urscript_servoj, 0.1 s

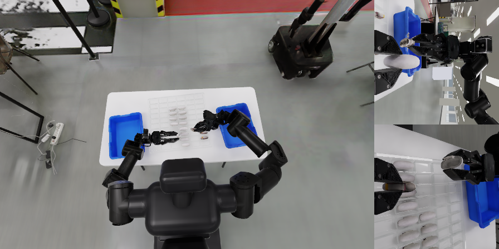R joints -40 -50 51 -97 -19 22 60, 434 -101 160, -1 70 -72, 100 -1 -2, 13. L joints -18 26 -35 -63 33 -26 -74, 384 27 165, 2 -100 1, -100 -2 0, 22. Camera 6 -22 1328, 37 -2 -93, -5 -100 0
servoj([-0.6960, -0.8646, 0.8833, -1.7000, -0.3331, 0.3901, 1.0540]) # right
rq_move(224) # right
servoj([-0.3201, 0.4608, -0.6060, -1.0998, 0.5676, -0.4572, -1.2934]) # left
rq_move(200) # left

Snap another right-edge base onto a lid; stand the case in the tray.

servoj([-0.5836, -0.8848, 0.8244, -1.6648, -0.4309, 0.2125, 1.0244]) # right
rq_move(255) # right
rq_move(255) # left
